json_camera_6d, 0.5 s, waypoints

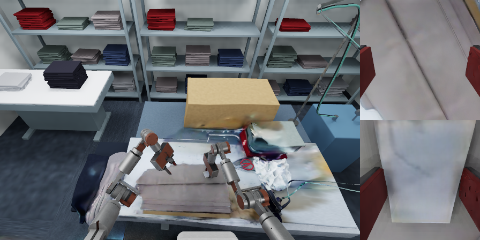R 207 385 1373, 0 69 72, 30 69 -66, 50. L -51 303 1186, 46 76 47, -44 65 -62, 62. Camera 1291, -1 -69 -72
{"right": {"position": [0.207, 0.385, 1.373], "rotation": [0.954, -0.219, 0.207, 0.301, 0.690, -0.658], "gripper": 0.050}, "left": {"position": [-0.051, 0.303, 1.186], "rotation": [0.771, -0.078, -0.632, -0.441, 0.650, -0.619], "gripper": 0.062}}

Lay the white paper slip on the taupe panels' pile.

{"right": {"position": [0.203, 0.385, 1.371], "rotation": [0.953, -0.222, 0.206, 0.303, 0.693, -0.655], "gripper": 0.040}, "left": {"position": [-0.048, 0.305, 1.186], "rotation": [0.768, -0.077, -0.636, -0.447, 0.648, -0.617], "gripper": 0.062}}
